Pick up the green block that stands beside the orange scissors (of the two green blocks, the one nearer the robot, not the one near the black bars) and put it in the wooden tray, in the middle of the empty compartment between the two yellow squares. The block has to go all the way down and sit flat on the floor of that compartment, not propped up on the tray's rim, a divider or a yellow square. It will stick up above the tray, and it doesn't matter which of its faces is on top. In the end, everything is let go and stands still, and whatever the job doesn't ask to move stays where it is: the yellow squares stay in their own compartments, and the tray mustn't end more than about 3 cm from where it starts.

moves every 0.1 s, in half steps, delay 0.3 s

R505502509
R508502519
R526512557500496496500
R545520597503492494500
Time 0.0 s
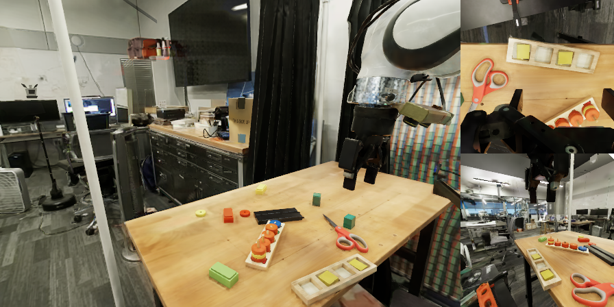C514 R567552371490599497420491441080e642477273

R561536637503490492500
R570548662503488490500
R573566670501488488500
R573578672501486486500
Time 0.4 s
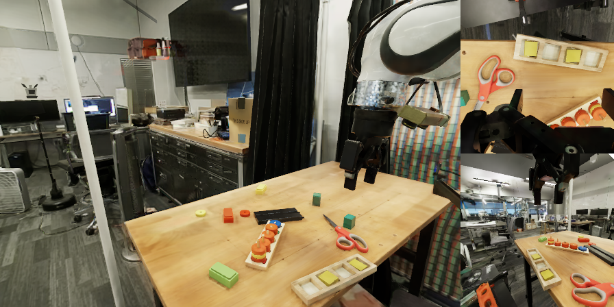C514 R570554376491600498420491440080e640475277

R570594664501486486500
R567606657502486484500
R558616639501488486500
R550620620503488486500
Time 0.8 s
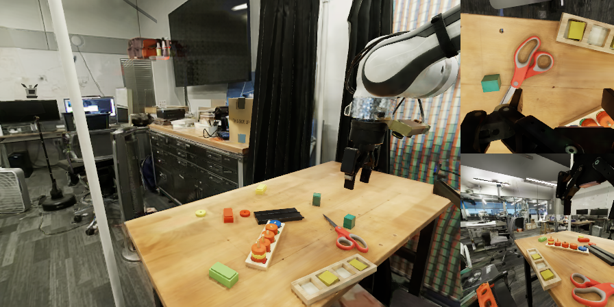C514 R580563398493600499423494436080e631465292

R533606590501490490500
R518590564501494494500
R504558545
R499532532
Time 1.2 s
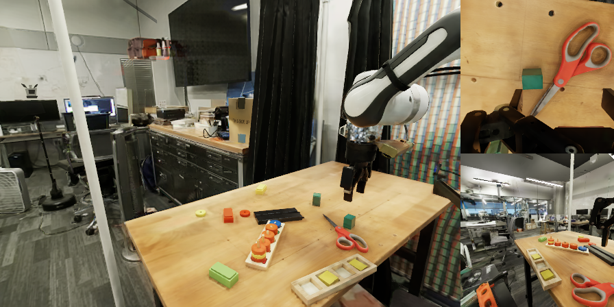C514 R589580415499600500426499433080e619460312

R496510524
R494498518504498504500
R494492516504498504500
R495492514504498504500
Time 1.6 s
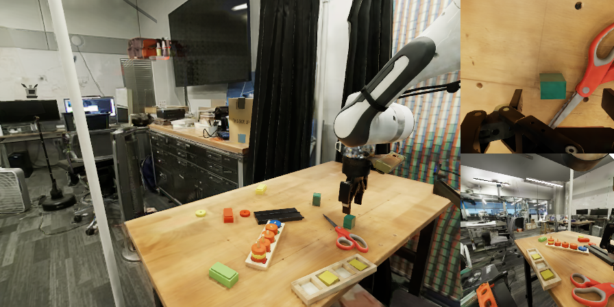C514 R591590420502600498427501432080e611460323

R495492512504498504500
R495494512504498504500
R495494510
R495496506
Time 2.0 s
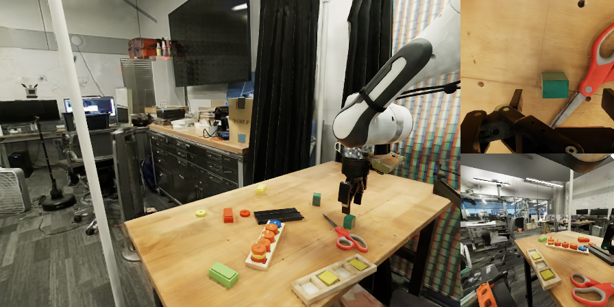C514 R591590421502600499427501432080e610460324

R498498504
hold
hold
hold
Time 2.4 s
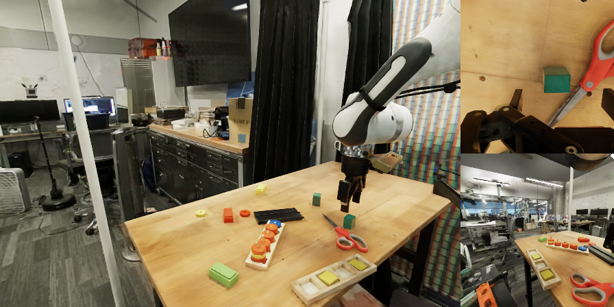C514 R591590422501600500428501431080e610460324

hold
R500506498
R500510498
R502526498
R502542496
R505552494
R503554492
R503542494
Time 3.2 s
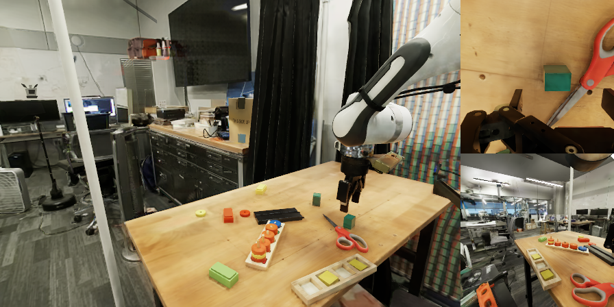C514 R590590422500600501428500431080e610460325

R503530494
R503518494
R501510494
R501506494
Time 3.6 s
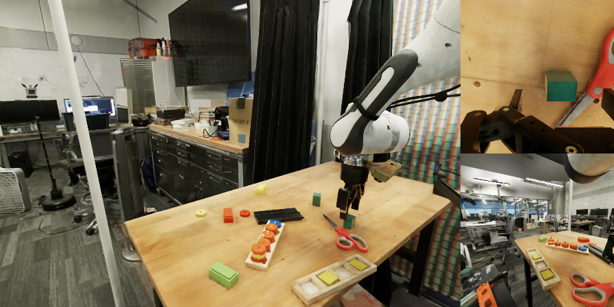C514 R591596422500600500428500431080e607461328

R501506494
R501506494
R501506494
R500504496
hold
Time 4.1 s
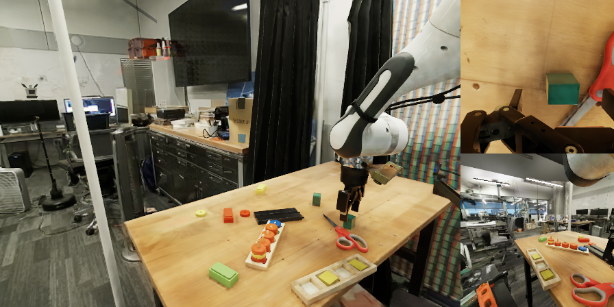C514 R591598422501600500428501431080e606461329

hold
hold
hold
R500498500500500500460
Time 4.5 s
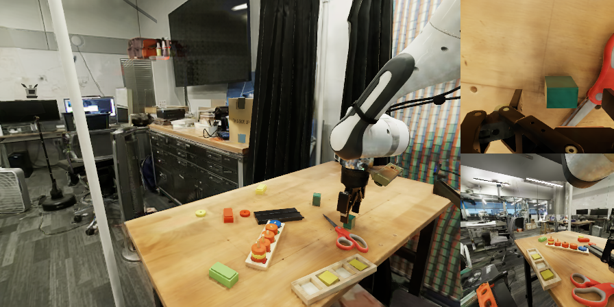C514 R591598422501600500428501431080e606461329

R500498500500500500460
R500498500500500500460
R500498500500500500460
R500498500500500500460
R500498500500500500460
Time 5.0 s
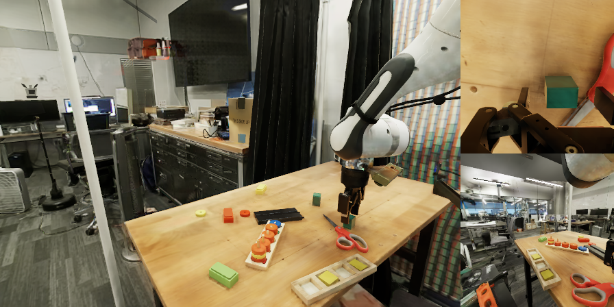C514 R591598422500600500428501431063e606461329

R500498500500500500460
R500498500500500500468
R500498500500500500468
R500498500500500500468
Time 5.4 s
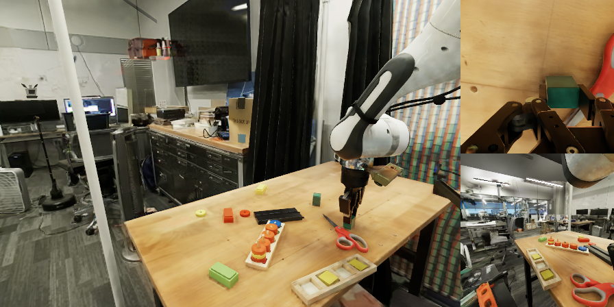C514 R591598422500600500428501431032e606461329

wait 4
R500490500
R498482500
R491448485500504500490
R485416468498508500490
R469398433498516500490
R453390403498520500490
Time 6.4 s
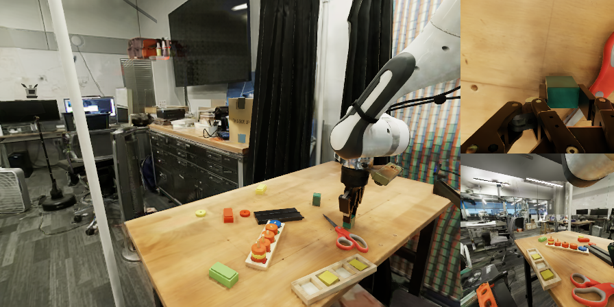C514 R591597422500600501428501431032e607461328

R444410372500522498490
R442432354500524498490
R445460344500526496490
R447480342500526496490
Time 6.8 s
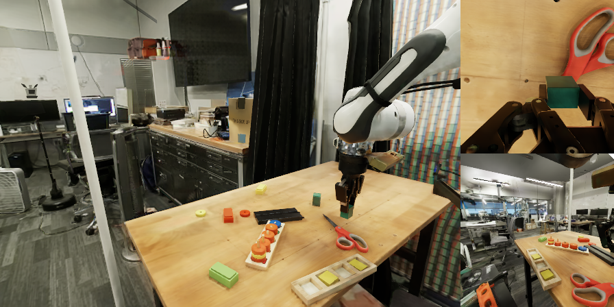C514 R584585415499600500424499436032e615460317

R451504344501526494490
R453520349503526494490
R457540363500524496490
R458556377500524498490
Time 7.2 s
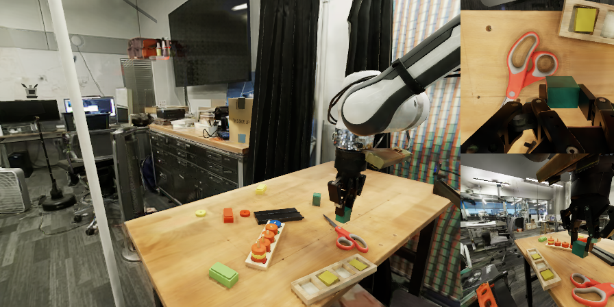C514 R573579395498600499417498444032e625462300

R470562415502518500490
R479564446502512500490
R491548471502508500490
R495532487500508500490
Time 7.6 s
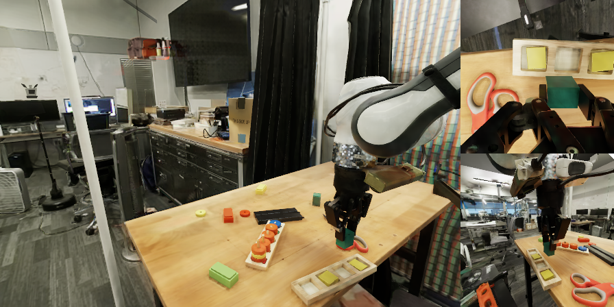C514 R565584375500600499412500452032e630465290

R496518496500506498490
R496512500500506498490
R496508500
R496508498
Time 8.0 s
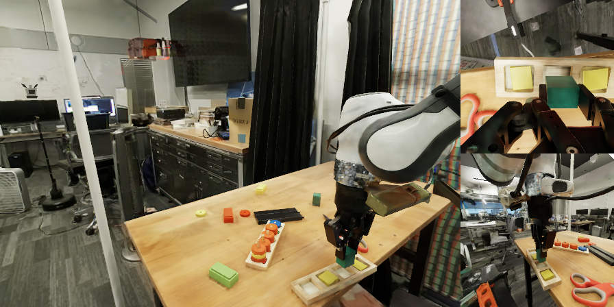C514 R564590370499600500411499454032e630465290

R496508498
R496508498
R498506498
R500504500
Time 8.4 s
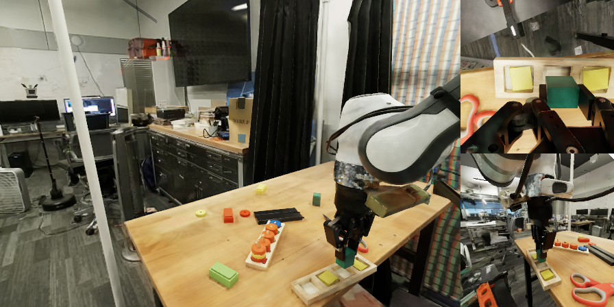C514 R564591370499600500411499454032e630465291

R500502500
hold
hold
hold
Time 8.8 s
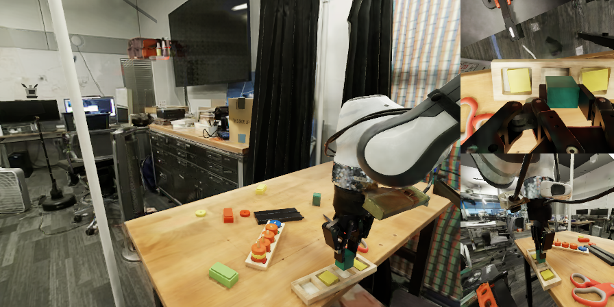C514 R563592370500600500410500456032e629465291

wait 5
R502502502
R502506504
R500514502
R500522500
R502528498
R502530498
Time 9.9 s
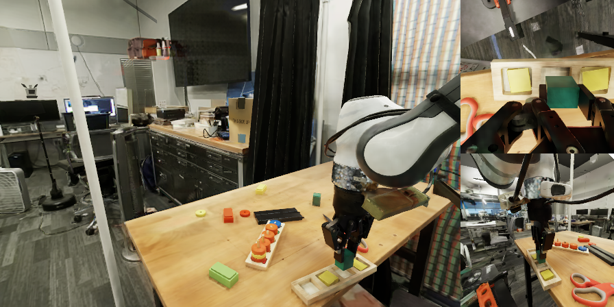C514 R563592370500600500410500456032e628464292

R502530498
R502528498
R504526496
R504520496
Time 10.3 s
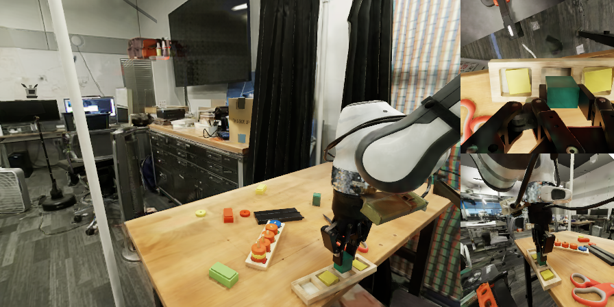C514 R563594370500600501410500456032e626463293

R504514496
R502510496
R502506498
R502506496
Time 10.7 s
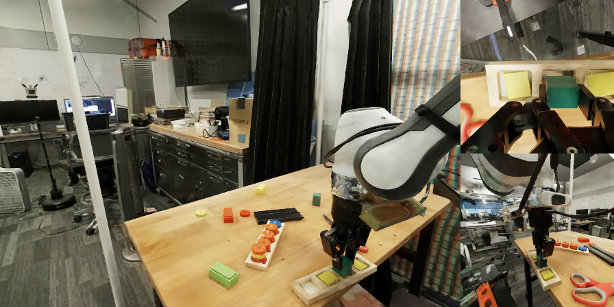C514 R563597370500600500410500457032e624462296

R502504496
R502504498
hold
hold
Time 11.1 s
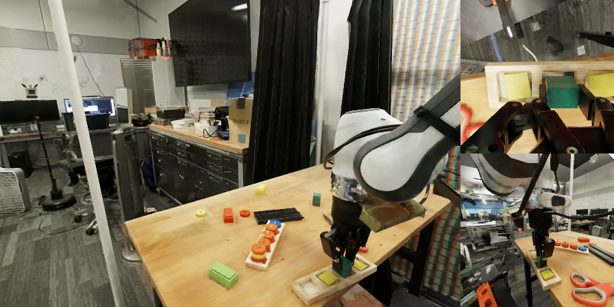C514 R563598370500600500410500457032e623462297

hold
R502500500500498500516
R502500500500498500516
R502490500500498500516
R500480500500500500510
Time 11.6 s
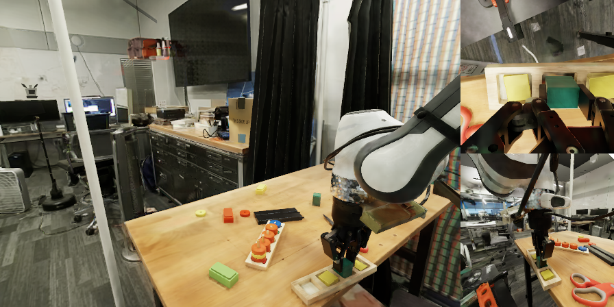C514 R563598370500600500410500456032e623462297

R500452500
R500424500
R502400498
R502386498
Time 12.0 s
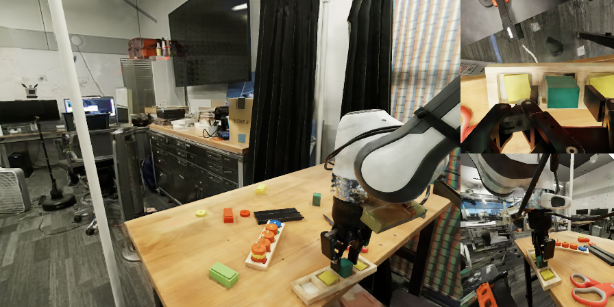C514 R563598370500600500410500456048e624462296

R502396496
R503412492
R503442490
R503464490
